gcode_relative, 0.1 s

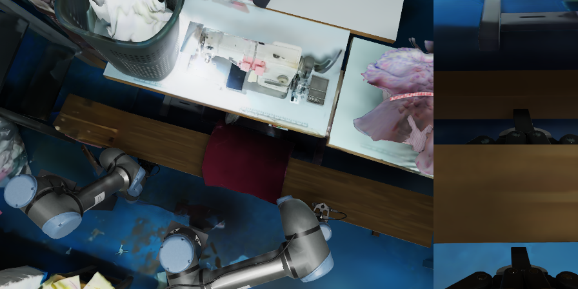R 334 -825 413, 26 -5 -96, 7 -99 7, 0. L 375 113 145, 82 7 -56, 9 -100 0, 0. Camera 170 -370 2155, 19 7 -98, 36 -93 0

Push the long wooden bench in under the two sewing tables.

T2 G91 G1 X0.1 Y3.2 Z-0.3
